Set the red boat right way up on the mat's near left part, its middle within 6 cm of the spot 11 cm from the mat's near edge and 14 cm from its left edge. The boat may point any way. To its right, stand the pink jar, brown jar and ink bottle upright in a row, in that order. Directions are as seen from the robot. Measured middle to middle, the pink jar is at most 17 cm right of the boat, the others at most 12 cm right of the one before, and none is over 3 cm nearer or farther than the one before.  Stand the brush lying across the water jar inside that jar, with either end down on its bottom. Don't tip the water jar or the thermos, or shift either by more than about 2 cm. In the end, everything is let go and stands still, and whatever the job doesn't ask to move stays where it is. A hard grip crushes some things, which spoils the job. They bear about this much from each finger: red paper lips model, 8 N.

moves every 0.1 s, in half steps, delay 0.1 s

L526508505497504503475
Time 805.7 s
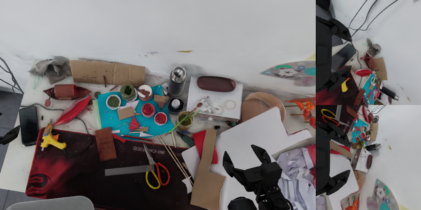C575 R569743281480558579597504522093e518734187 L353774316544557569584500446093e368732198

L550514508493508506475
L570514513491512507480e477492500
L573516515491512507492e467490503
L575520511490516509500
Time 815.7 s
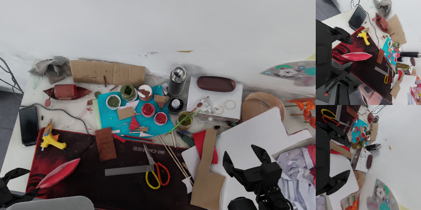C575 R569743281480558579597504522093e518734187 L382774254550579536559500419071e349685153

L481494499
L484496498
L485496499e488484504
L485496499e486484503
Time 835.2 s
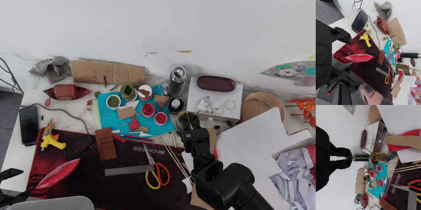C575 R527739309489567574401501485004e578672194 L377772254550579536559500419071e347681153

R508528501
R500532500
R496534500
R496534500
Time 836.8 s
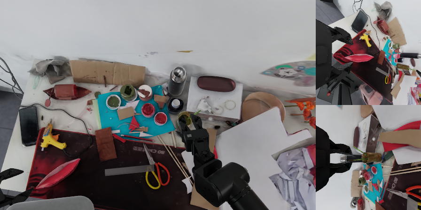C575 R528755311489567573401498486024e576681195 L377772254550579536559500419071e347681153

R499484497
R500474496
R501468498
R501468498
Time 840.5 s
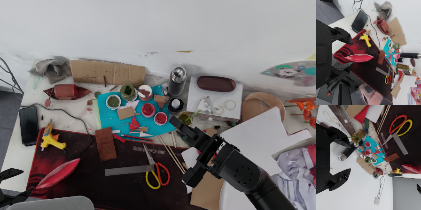C575 R515736304451564559438427528084e578654197 L377772254550579536559500419071e347681153

R474478548490524539500e494488545
R473480554490526539500e492492548
R474486559490528539500e491500552
R472490562489528541500e490508554
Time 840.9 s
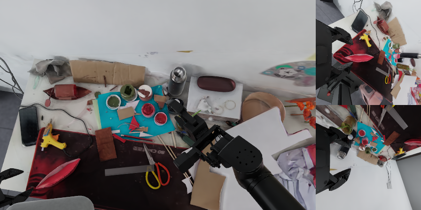C575 R509731315445552565469415543084e577652207 L377772254550579536559500419071e347681153

R471498560487528540500e489516553
R475508561487530540500e487522553
R476516559485532539500e487528553
R480528554481534538500e484534549
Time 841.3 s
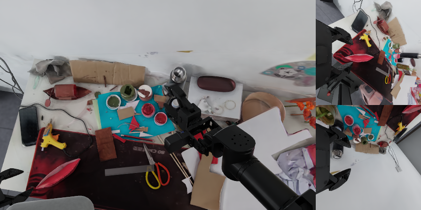C575 R504729328446541573507415553084e575655217 L377772254550579536559500419071e347681153

R477536549481534538500e482540547
R480546542480534535500e481546544
R483558534478534535500e481550538
R485566524477536534500e479554533
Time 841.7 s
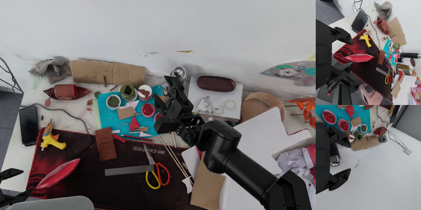C575 R501737338455538581543430557084e571663226 L377772254550579536559500419071e347681153

R484574513473536533500e479556528
R482578504474534531500e478556524
R482582497472532528500e478558519
R482586487470530527500e478558513
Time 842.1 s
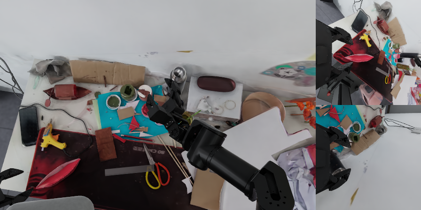C575 R498751341468544584572454552084e567674232 L377772254550579536559500419071e347681153

R482582480471530526500e478554507
R481582471471528521500e479552505
R478578466471524519500e480548501
R478570466474522518500e481544499
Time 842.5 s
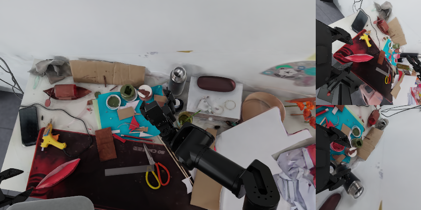C575 R495768336476557579588478542084e563685233 L377772254550579536559500419071e347681153

R481564465477520517500e482540497
R481556465480516514500e484534496
R484546468481514510500e486528497
R484536475484512509500e488522498
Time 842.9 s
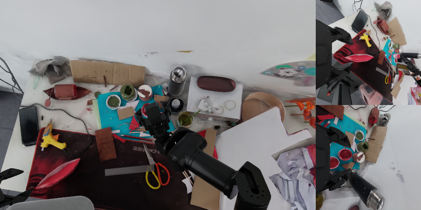C575 R491780329480567572595494531084e560692233 L377772254550579536559500419071e347681153

R487524482489508507500e493516497
R493516489494504504500e494510498
R497506497e498504499
hold
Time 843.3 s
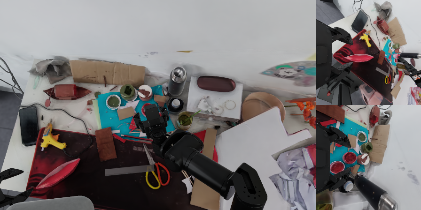C575 R490785326481571568596500527084e558695232 L377772254550579536559500419071e347681153

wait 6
R497512503
R495524507
R498530506
R498530506
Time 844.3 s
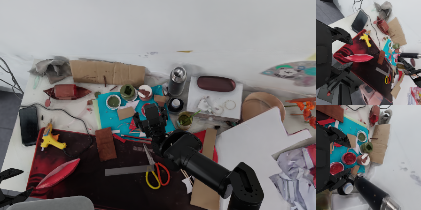C575 R489787327481570568596501527084e557696233 L377772254550579536559500419071e347681153

R498530506
R498526506
R500524504
R500522506
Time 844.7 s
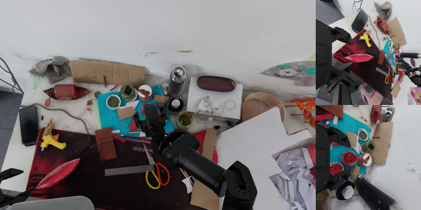C575 R488793329481570568596501527084e554699234 L377772254550579536559500419071e347681153

R499516504
R499510502
R500506500501498498464
R500504500501498498464
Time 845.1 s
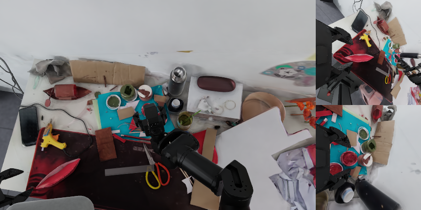C575 R488795330481571568596501527081e552700235 L377772254550579536559500419071e347681153

R501502498498500499471
R501500498498500499488
R499494497500500500488
R497488497501500498488
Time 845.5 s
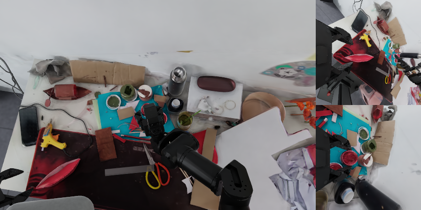C575 R488796330481571568596501527061e552700235 L377772254550579536559500419071e347681153

R499478497
R496470499
R497466501
R496464500
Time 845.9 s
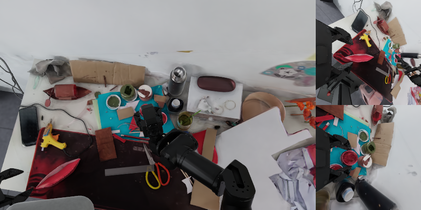C575 R486792328481571568596500527061e553699235 L377772254550579536559500419071e347681153

R497464501
R496464500
R499476502
R500488504
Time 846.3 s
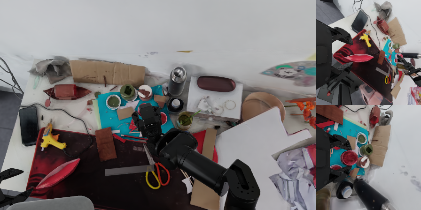C575 R485786327481571568596500527061e555697235 L377772254550579536559500419071e347681153

R505496504
R505496504
R505494504
R505494504
R503496503
hold
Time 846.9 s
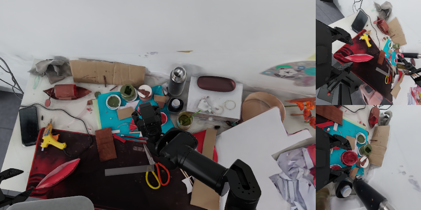C575 R485785328481571568596500527061e555696235 L377772254550579536559500419071e347681153

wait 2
R473500488500490500490e499500502
R405504447499464502490e490504509
R323506386499432502490e481508516
R274508321499410502490e472512524
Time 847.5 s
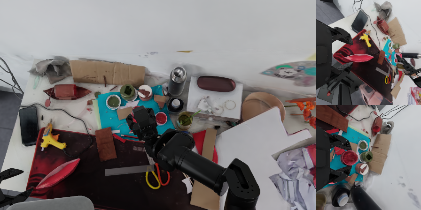C575 R473786320469571564590500544061e554697236 L377772254550579536559500419071e347681153

R277502275499402504490e467512526
R312500250497402501490e467510526
R364496259500410500490e470508523
R414492303500430500490e476506519
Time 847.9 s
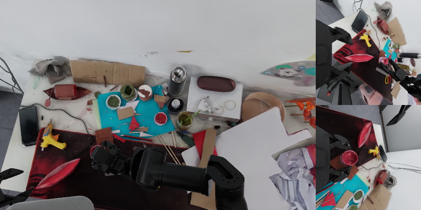C575 R432786275435570529541500591061e548699241 L377772254550579536559500419071e347681153

R458496378500458500490e485504511
R482496451500482500490e493502506
R496500488
R497498497
